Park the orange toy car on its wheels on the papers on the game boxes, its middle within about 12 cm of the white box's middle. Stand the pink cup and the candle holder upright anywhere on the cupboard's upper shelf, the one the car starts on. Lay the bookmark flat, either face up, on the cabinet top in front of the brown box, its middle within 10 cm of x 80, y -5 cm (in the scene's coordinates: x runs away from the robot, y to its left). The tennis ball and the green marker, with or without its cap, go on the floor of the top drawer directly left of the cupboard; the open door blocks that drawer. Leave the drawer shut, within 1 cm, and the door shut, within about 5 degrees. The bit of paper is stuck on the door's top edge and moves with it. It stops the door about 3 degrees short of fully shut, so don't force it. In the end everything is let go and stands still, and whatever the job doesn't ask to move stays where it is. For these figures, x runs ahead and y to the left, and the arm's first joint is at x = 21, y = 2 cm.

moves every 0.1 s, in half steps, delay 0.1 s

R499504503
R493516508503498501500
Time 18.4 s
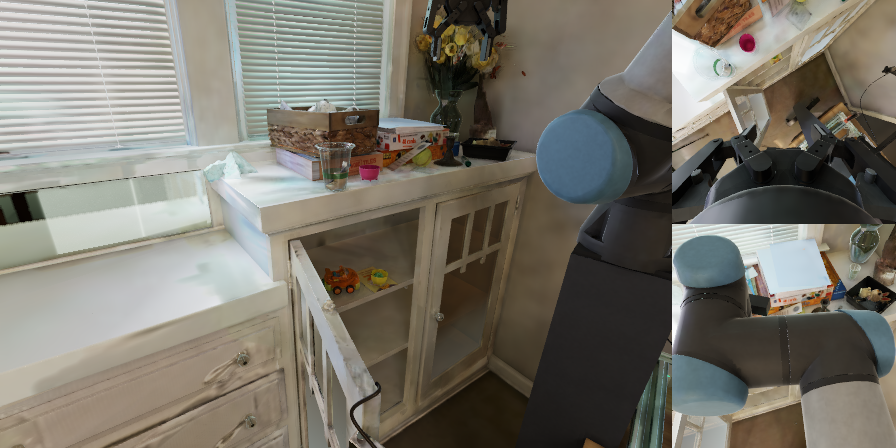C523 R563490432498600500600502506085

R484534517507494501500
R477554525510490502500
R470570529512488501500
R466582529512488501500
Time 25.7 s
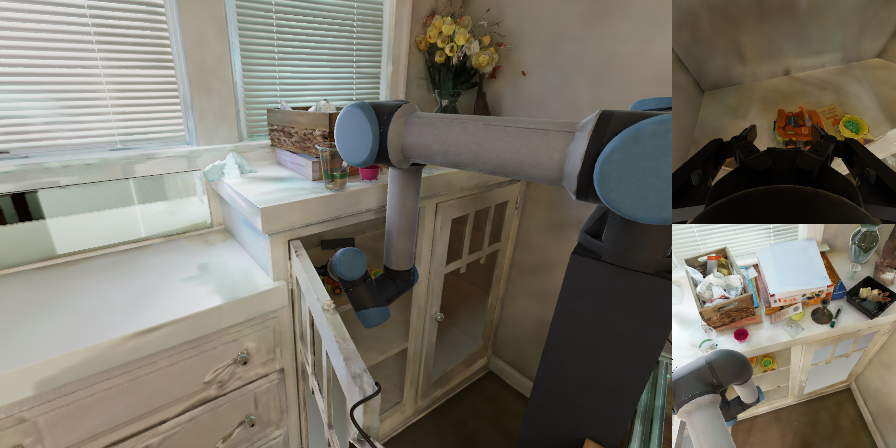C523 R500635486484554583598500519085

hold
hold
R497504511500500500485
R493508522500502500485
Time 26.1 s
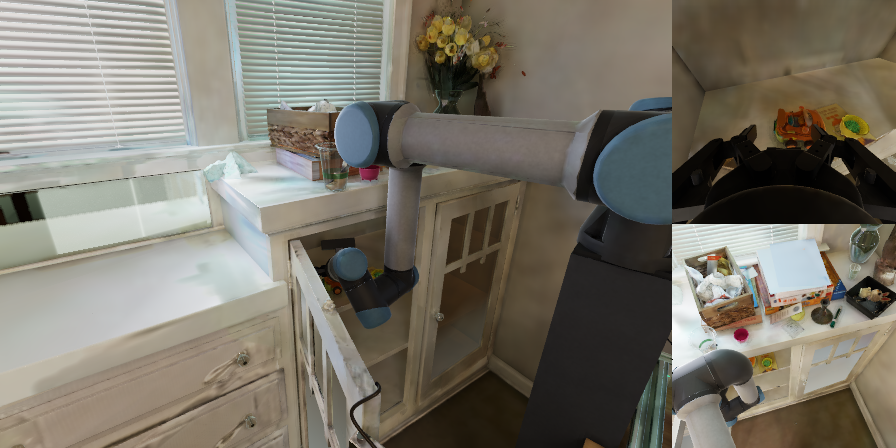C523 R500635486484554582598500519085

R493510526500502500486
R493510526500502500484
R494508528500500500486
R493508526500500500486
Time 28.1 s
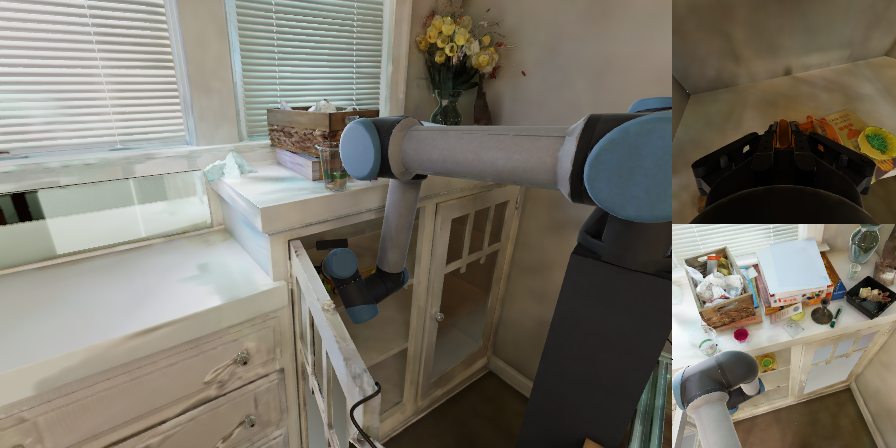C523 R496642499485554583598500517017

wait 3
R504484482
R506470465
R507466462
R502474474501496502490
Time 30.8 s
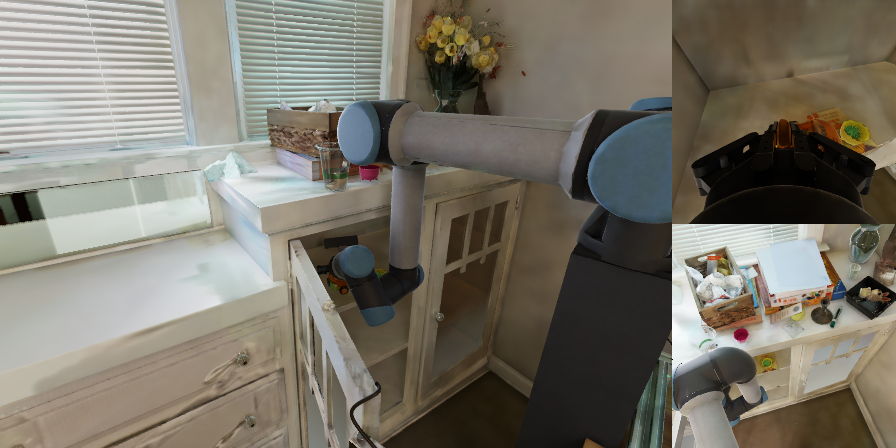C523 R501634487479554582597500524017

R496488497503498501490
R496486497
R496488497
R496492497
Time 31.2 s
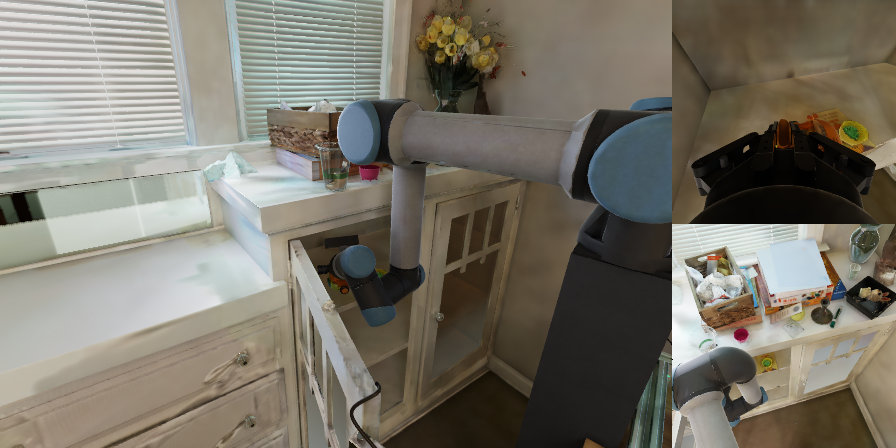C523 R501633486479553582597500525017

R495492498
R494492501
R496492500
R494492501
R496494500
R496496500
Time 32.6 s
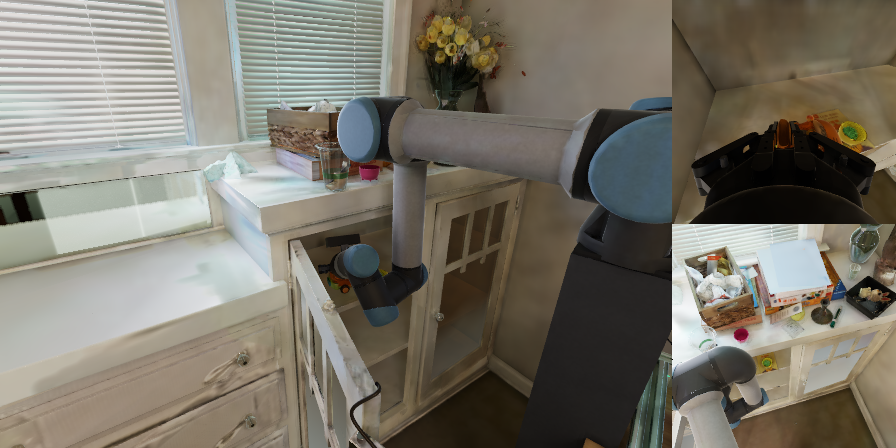C523 R502631483476553582596500528017

R515484476503492501490
R515486476503492501490
R516488474500490500490
R515488476500492500490
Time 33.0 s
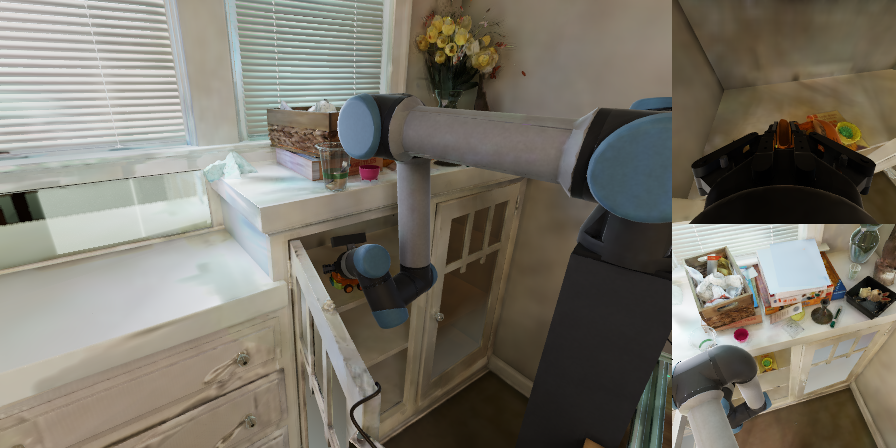C523 R504628479471551581594500533017

R531464456500486500490
R545440436503480501490
R559414426503478501490
R557408436503482501490
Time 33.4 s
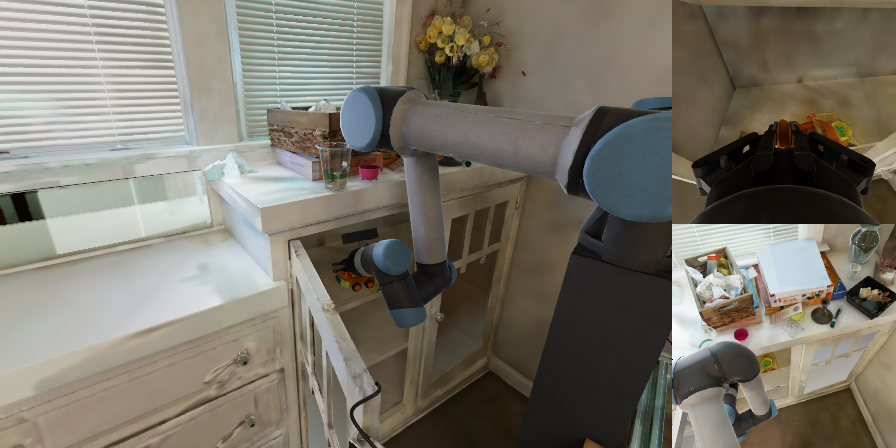C523 R510620470463550578591500542017

R557400450503490501490
R556396457502494499490
R556390468
R555388476
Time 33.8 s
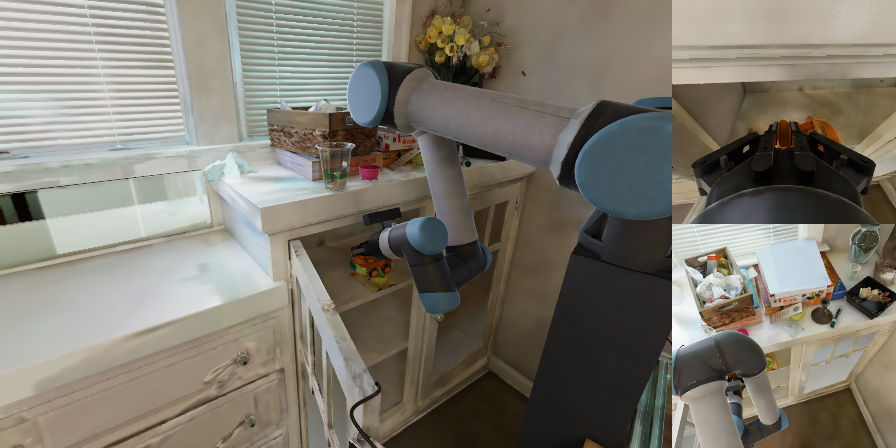C523 R520601460458549576587500548017

R552386484498504501490
R552384486498508501490
R551382494498510501490
R551384498499512498490
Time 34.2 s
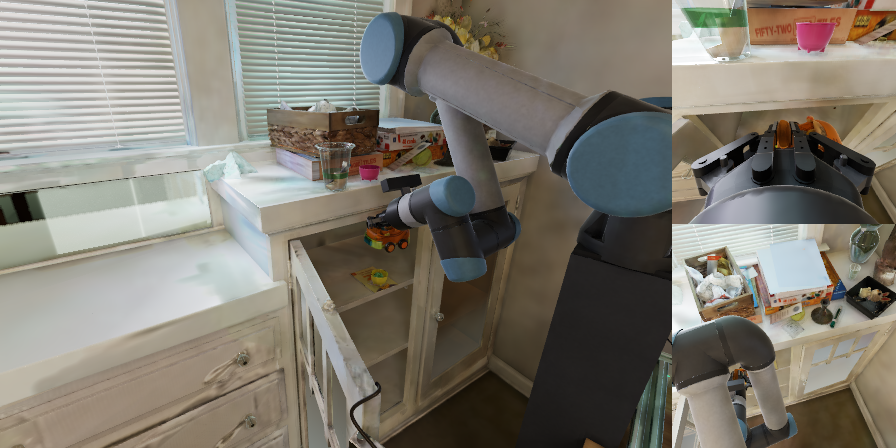C523 R529580457460550577589500546017

R550384505497514499490
R548384506497516499490
R549382511497518499490
R547382512496518497490
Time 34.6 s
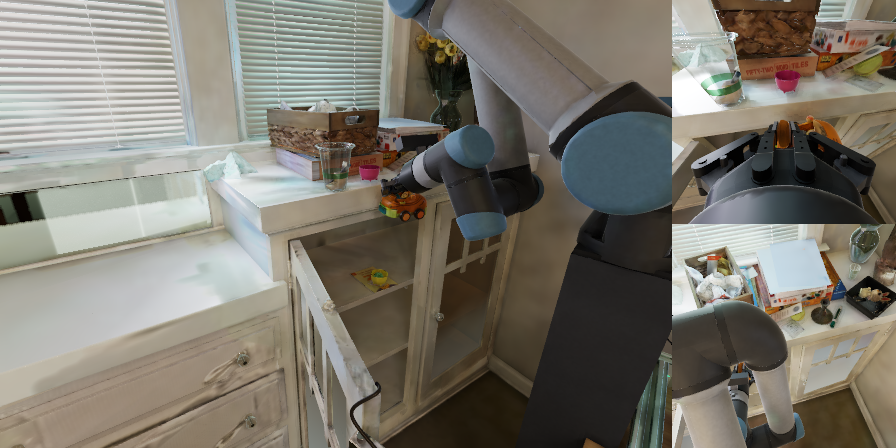C523 R537559457467551580592501538017

R547382516496520497490
R548382518497520499490
R547382521497522499490
R545384521496522500490
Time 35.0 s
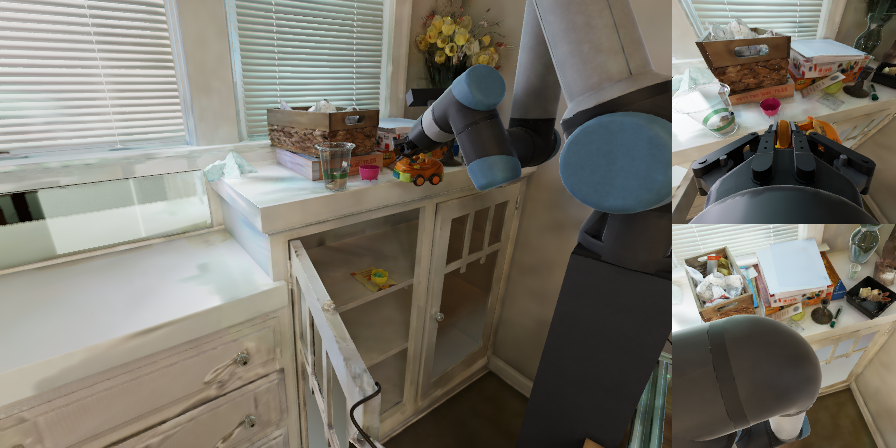C523 R545537460477552582596500527017

R544384524496524500490
R545382526496524500490
R543382527497524499490
R542382528496524500490
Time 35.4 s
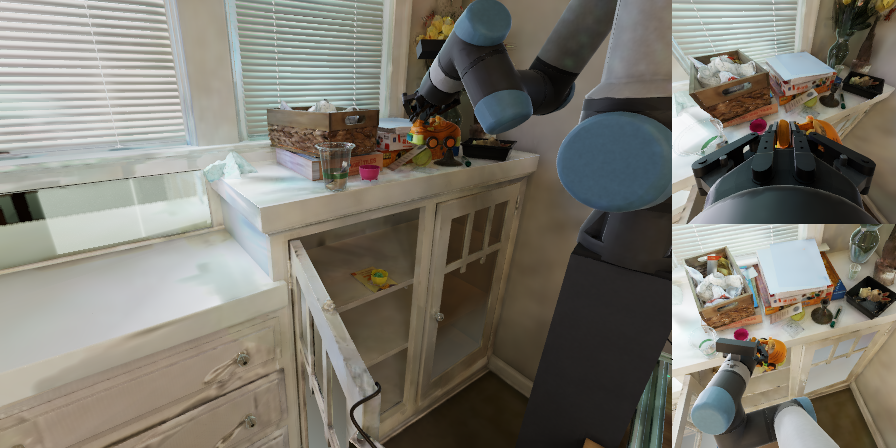C523 R553515464489555583599501513017

R526428520497516499490
R513468511497508499490
R502504504
hold
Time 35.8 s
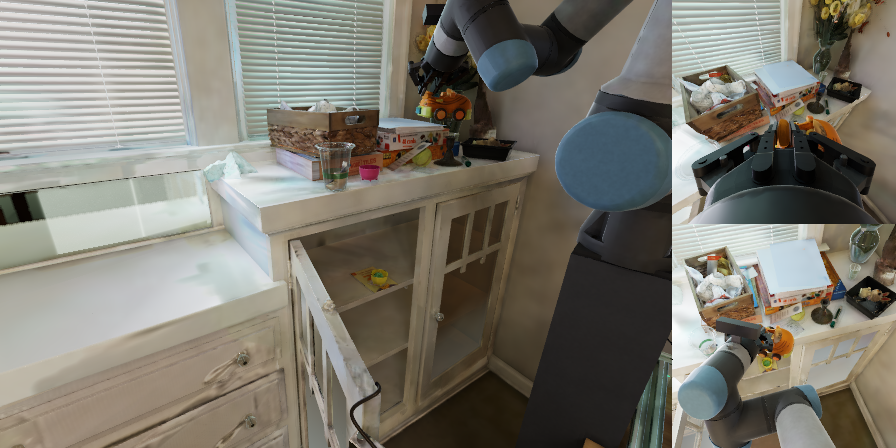C523 R557503467496556583600500504017

R503504501
R503504501
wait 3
R495502512
R478502541497492499490
R458502588495484498490
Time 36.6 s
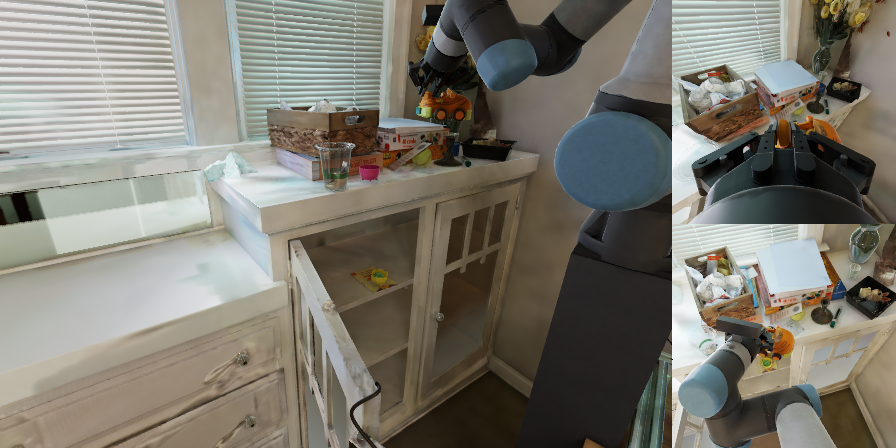C523 R557503468496556583600500504017

R444502633493474499490
R441506671493470499490
R448510699494464501490
R464514715496462502490
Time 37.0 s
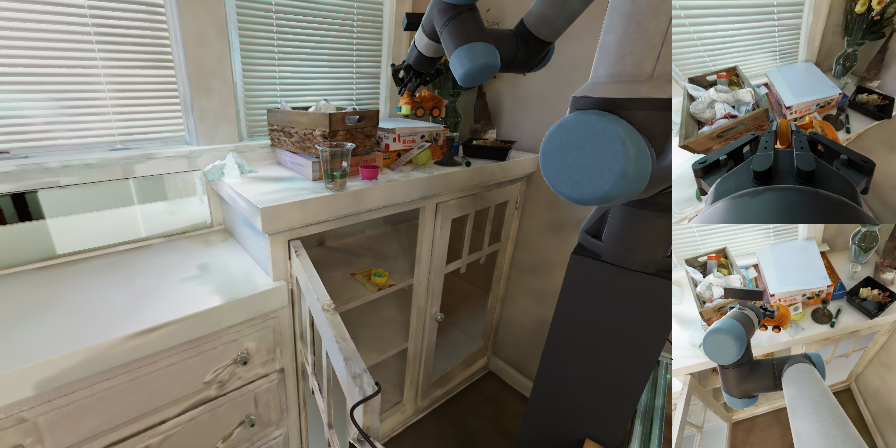C523 R547504493484560579598500520017

R486520719501462502490
R509524710506462503490
R527526689508466503490
R538524658509470504490
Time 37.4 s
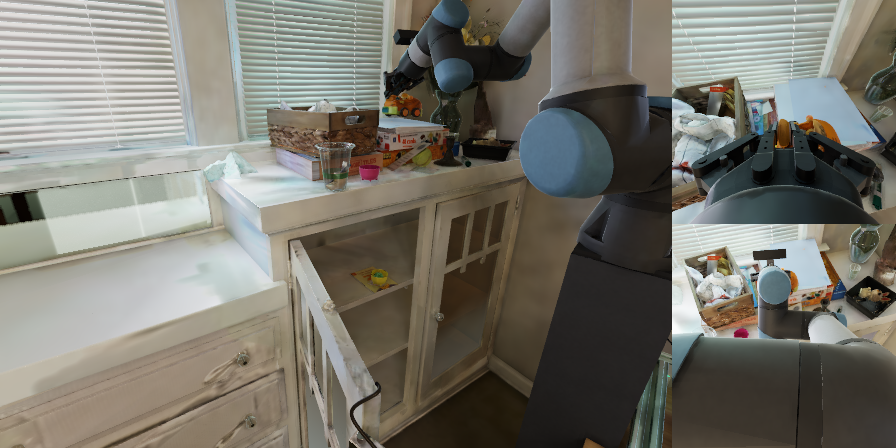C523 R545507532464558573590501543017

R536520621508478503490
R527516574505486502490
R512508532503494501490
R504504507
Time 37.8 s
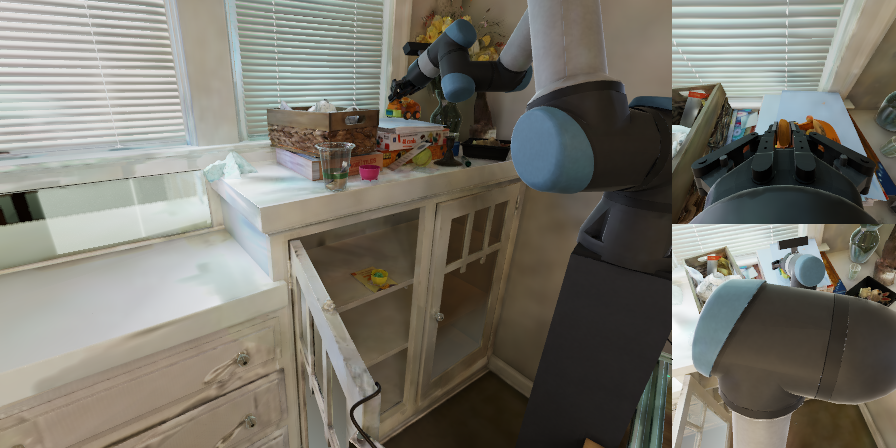C523 R551510552454554570584500554017

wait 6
R500508500
R500516500
R500518500
R500514500
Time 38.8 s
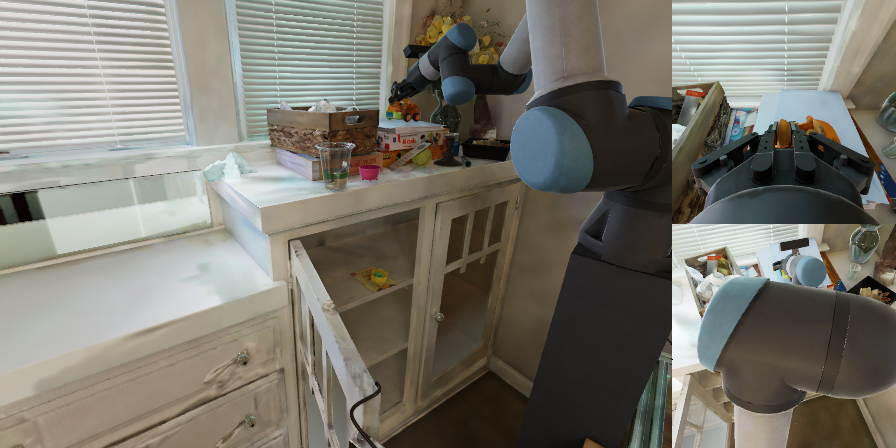C523 R551512552454554570584500555017

R500508500
R499508498
R499504498500500500514
R499504498500500500513
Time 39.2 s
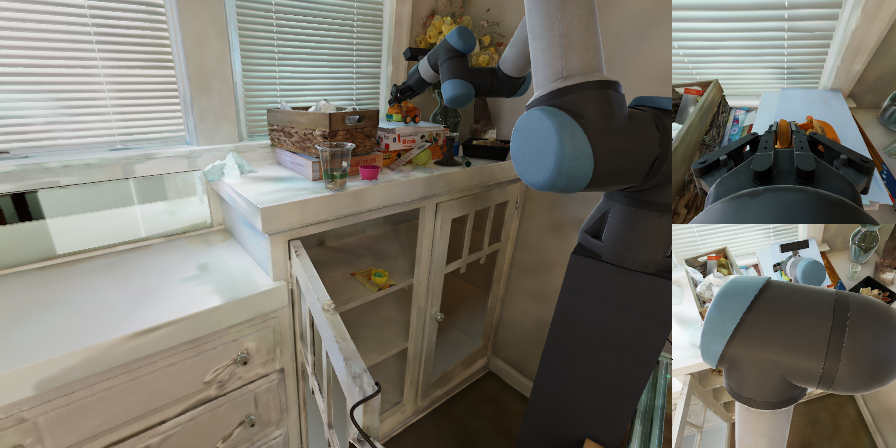C523 R551514552454554570584500555017

R499502498500500500513
R499502498500500500507
hold
hold
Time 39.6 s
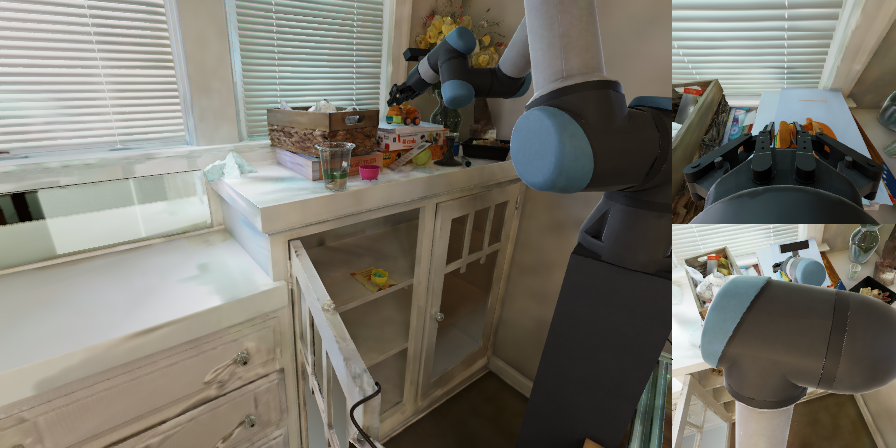C523 R551514552454554570584500555030

hold
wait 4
R500476500
R500452500
R530422484504496503540
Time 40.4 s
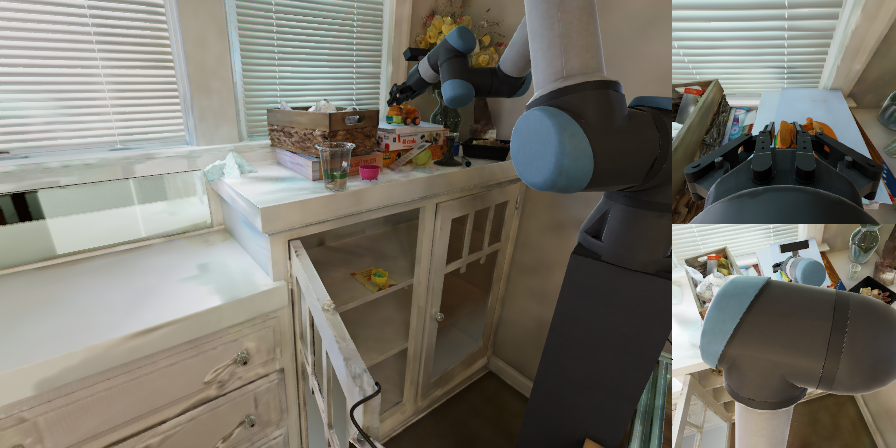C523 R551513552454554570584501555030

R558408468507490505540
R550432471506492503540
R521466489503496501540
R500492500500500500532
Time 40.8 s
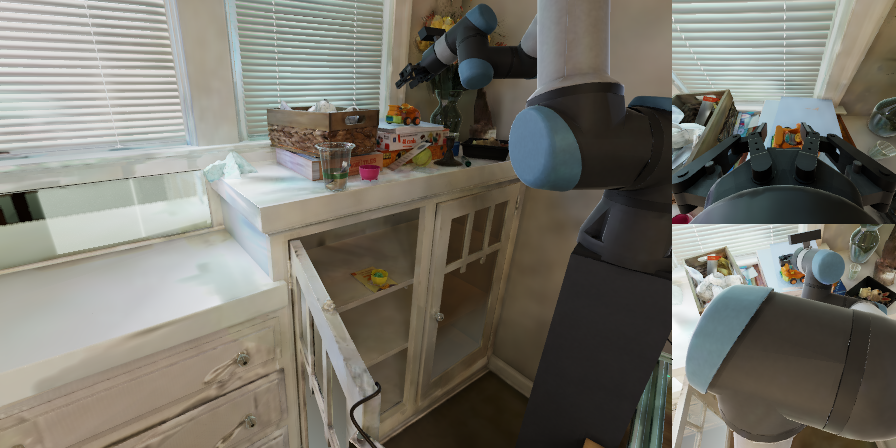C523 R558501548450552569581501558059

R503492501500500500520
R502492499500500500509
R503494501
R501494502
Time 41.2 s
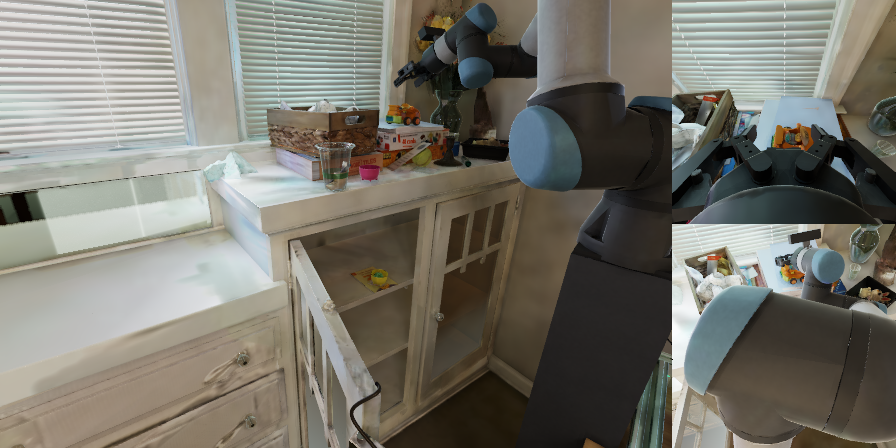C523 R558500548450552569581501558085

R501496502
hold
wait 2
R528522497
R594582482498502496500
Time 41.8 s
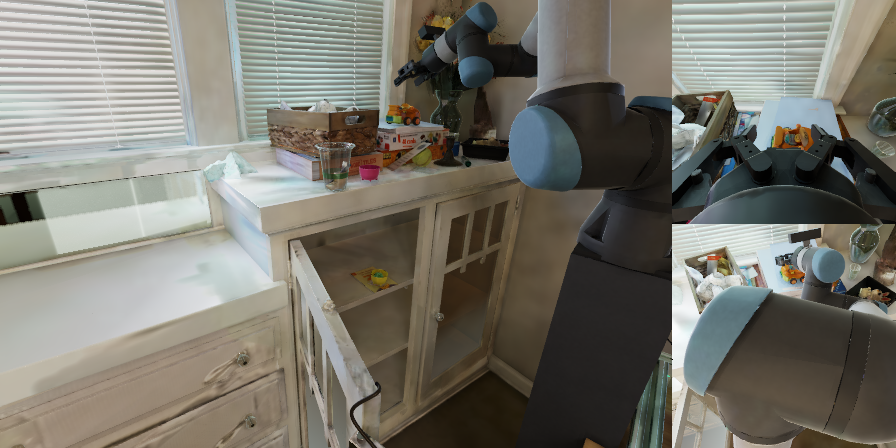C523 R559500548450552569581501558085

R673650455495504494500
R718692415492504493500
R645628435495502496500
R625610419497504499500
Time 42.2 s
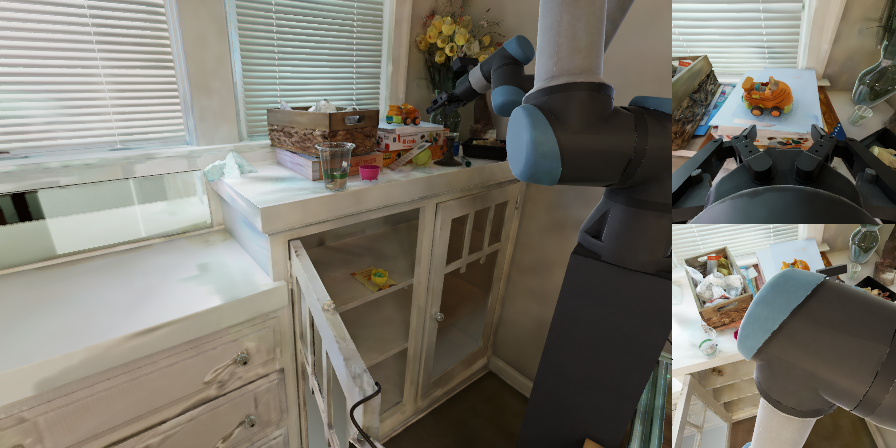C523 R588524539453555569582500557085

R604592414
R605592407
R545540456
R510514488
